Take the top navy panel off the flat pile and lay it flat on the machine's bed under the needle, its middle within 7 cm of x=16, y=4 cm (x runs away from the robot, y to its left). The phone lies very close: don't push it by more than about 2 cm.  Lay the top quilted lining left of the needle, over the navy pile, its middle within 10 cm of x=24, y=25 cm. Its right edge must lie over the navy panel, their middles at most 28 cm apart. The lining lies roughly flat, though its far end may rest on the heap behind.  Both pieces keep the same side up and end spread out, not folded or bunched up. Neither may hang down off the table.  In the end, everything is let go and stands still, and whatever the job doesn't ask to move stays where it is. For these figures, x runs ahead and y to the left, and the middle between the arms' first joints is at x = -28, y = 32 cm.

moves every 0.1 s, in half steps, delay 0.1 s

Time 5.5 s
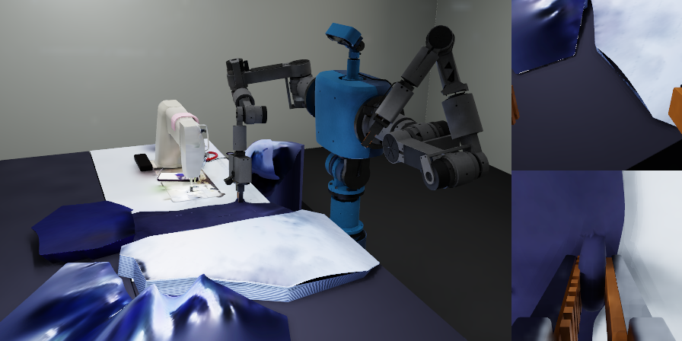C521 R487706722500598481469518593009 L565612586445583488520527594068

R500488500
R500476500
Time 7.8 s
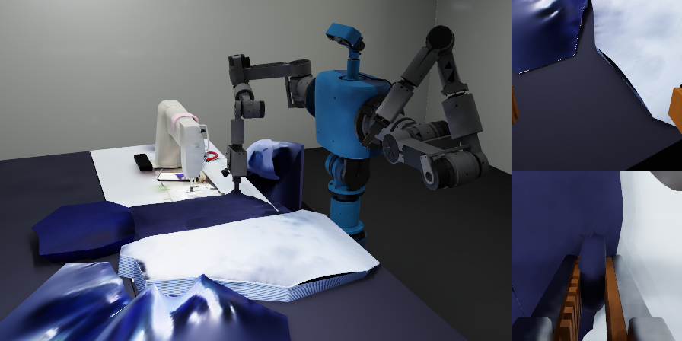C521 R483705741497599490476509597009 L565612586445583488520527594068

R495502516503502500493
R493504525
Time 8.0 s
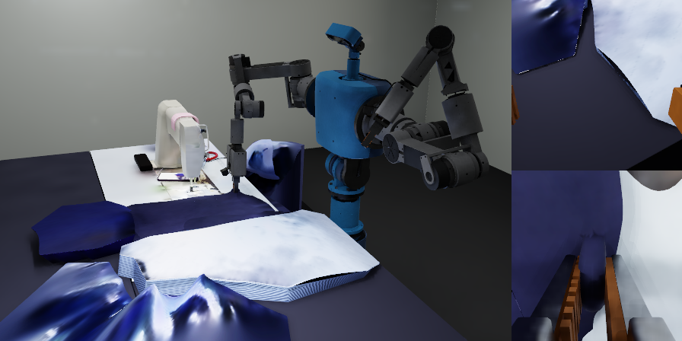C521 R482706743496599491477508597009 L565612586445583488520527594068

R493504528503504500493
R493504528504504502493
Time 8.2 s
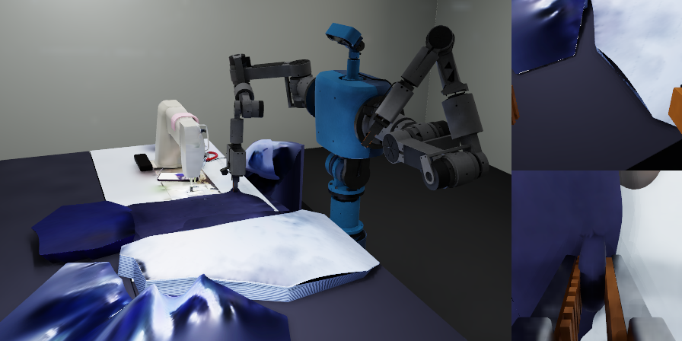C521 R482706746496600492478507597009 L565612586445583488520527594068

R495504526504504502493
R495504526
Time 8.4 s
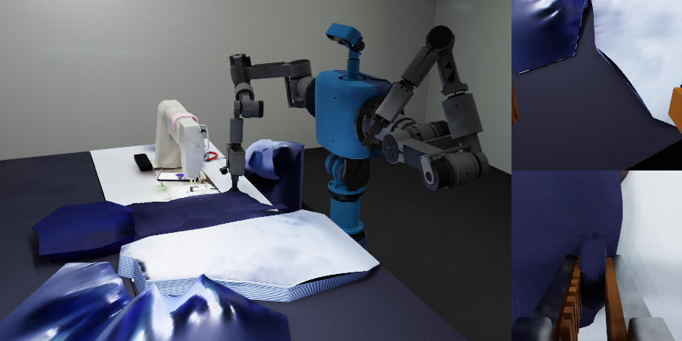C521 R481706749495600493479506598009 L565612586445583488520527594068

R492504526503502500493
R495502516
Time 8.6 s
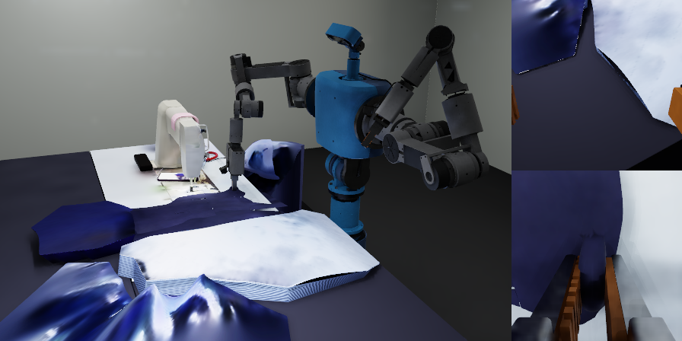C521 R481707751495600494480505598009 L565612586445583488520527594068

R496502515503502500493
R495502524503504500493
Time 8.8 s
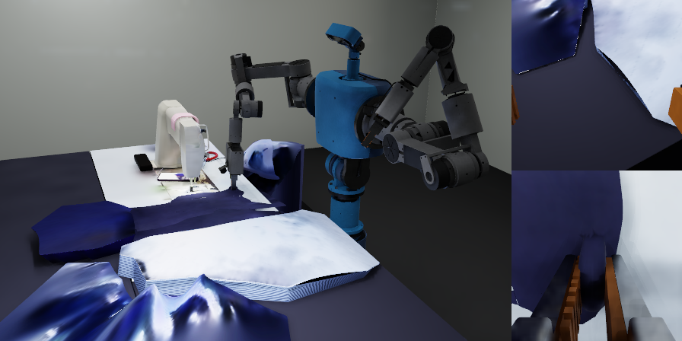C521 R480707753495600495481504598009 L565612586445583488520527594068

R493500528
R493500528500504500493
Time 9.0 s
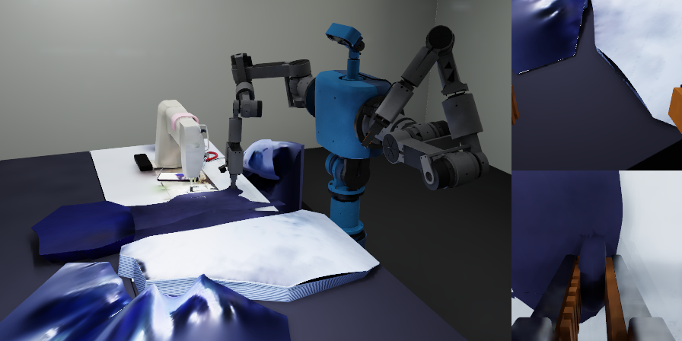C521 R480707755495600496482503598009 L565612586445583488520527594068

R493502528
R493502528503504500493
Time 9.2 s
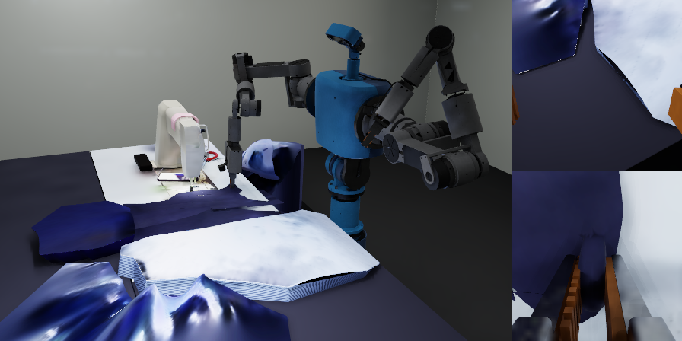C521 R479707759495600497483502599009 L565612586445583488520527594068

R493500528
R496500515
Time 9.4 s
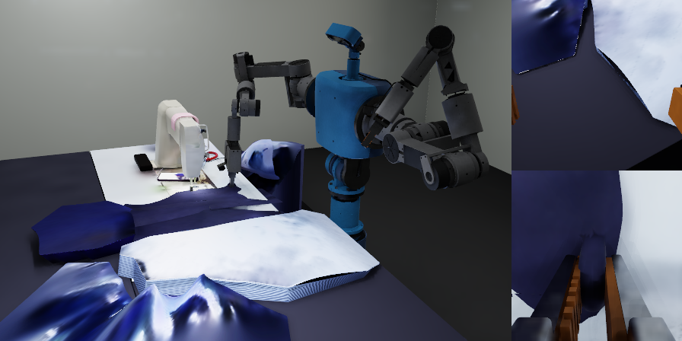C521 R478707762495600497484502599009 L565612586445583488520527594068

R496500515500502500493
R495500524500504500493
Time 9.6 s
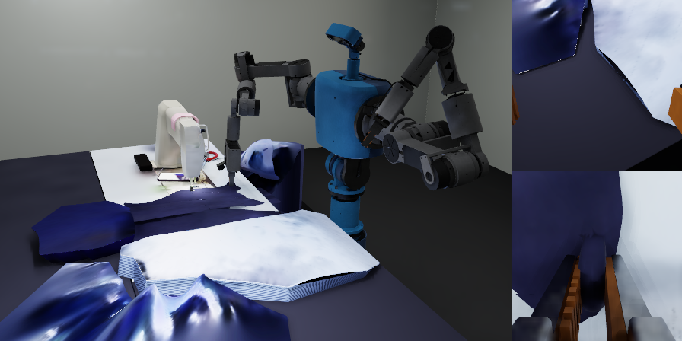C521 R477707764495600498485501599009 L565612586445583488520527594068

R493502528
R493502528500504500493
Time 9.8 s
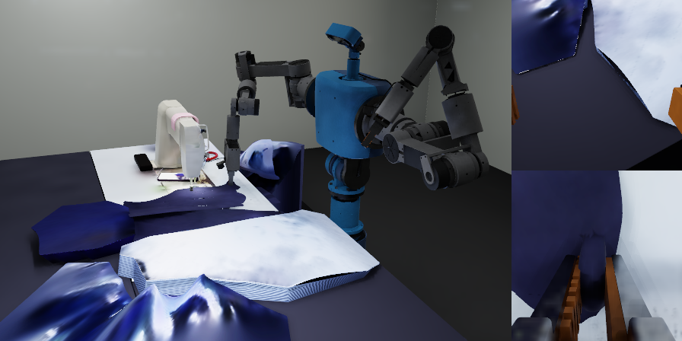C521 R477707767494600498486501599009 L565612586445583488520527594068

R493500528
R493500528500504500493
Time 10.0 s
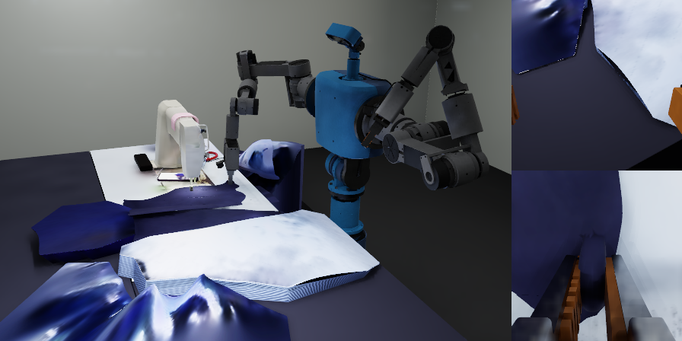C521 R476708769494600498487501599009 L565612586445583488520527594068

R493500528
R498500517
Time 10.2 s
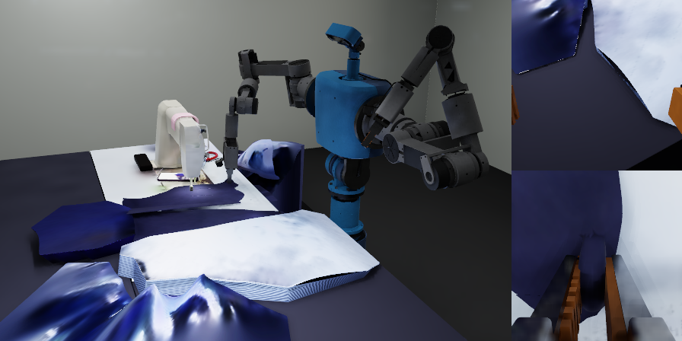C521 R475708773494600498489501599009 L565612586445583488520527594068

R499500506500502500524
R500500500500500500524
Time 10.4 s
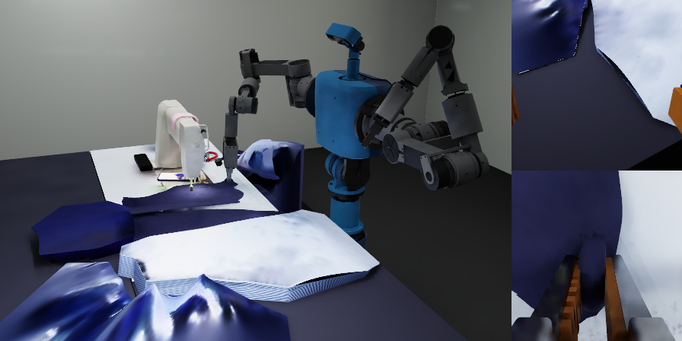C521 R475708774494600498489501599016 L565612586445583488520527594068

R500500500500500500507
hold
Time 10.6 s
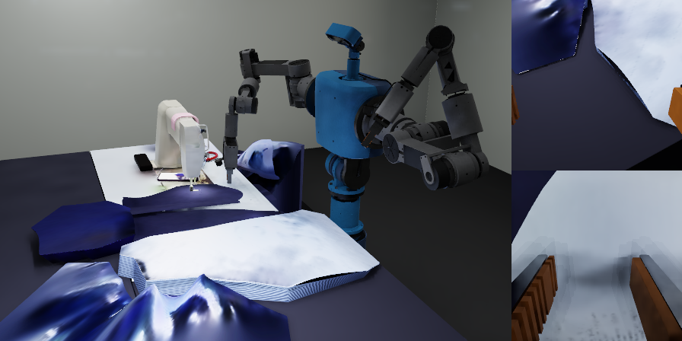C521 R475708774494600498489501599032 L565612586445583488520527594068

hold
hold
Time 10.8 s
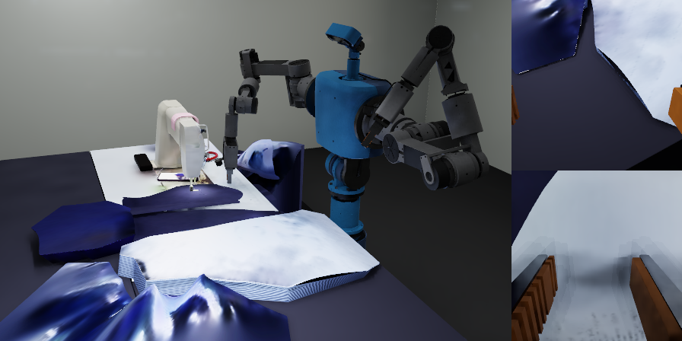C521 R475708774494600498489501599032 L565612586445583488520527594068

R503490500500500497506
R506478501502500496506
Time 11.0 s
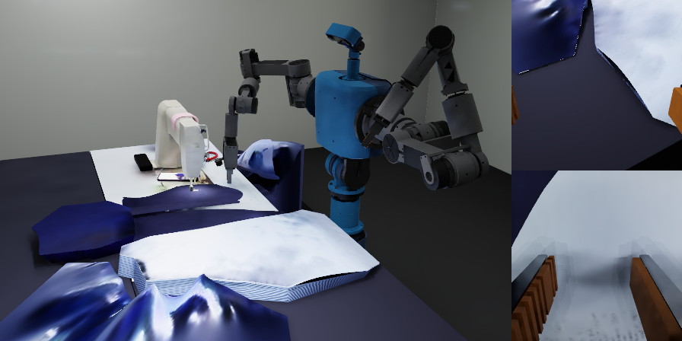C521 R476707774495600498489501599034 L565612586445583488520527594068

R507472502502500496500
R505472504501500494500
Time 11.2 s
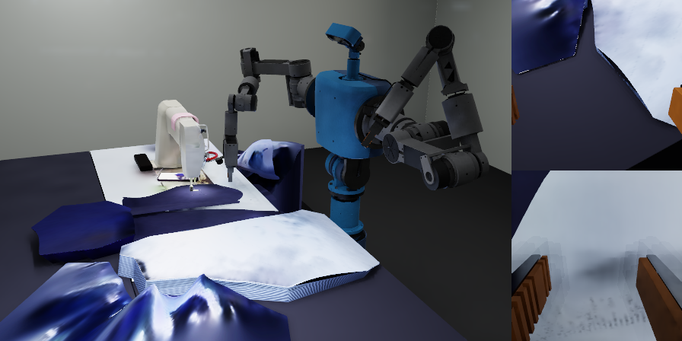C521 R476705775497600499490501599037 L565612586445583488520527594068

R504474502501500494500
R506472501502500496500
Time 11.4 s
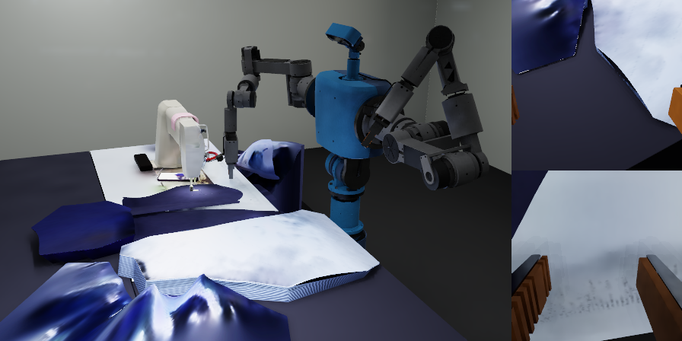C521 R477702775499600499490500599037 L565612586445583488520527594068

R507472502502500496500
R507474502501500494500
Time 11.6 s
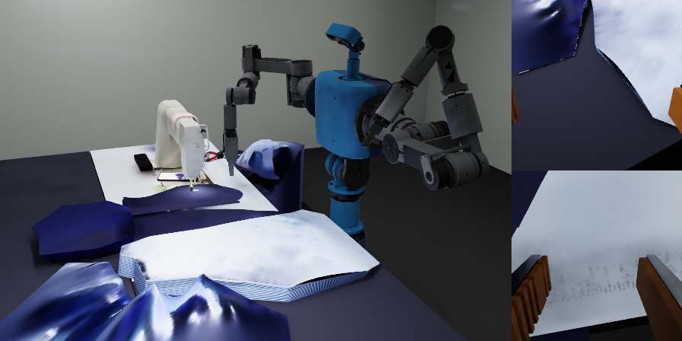C521 R477700775500600500490500599037 L565612586445583488520527594068

R503484500
R505484504502500496516
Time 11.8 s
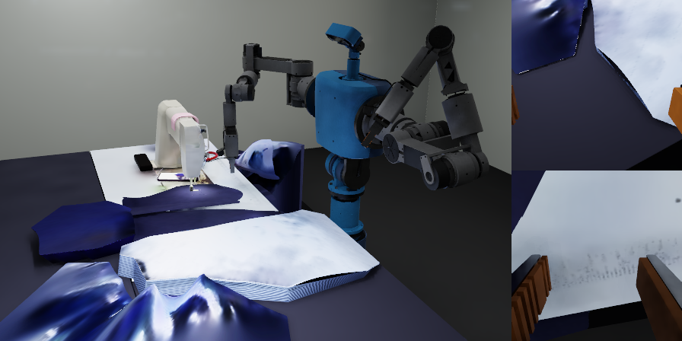C521 R478697776502600501490500599037 L565612586445583488520527594068

R510480507504500495516
R513476508504500495500
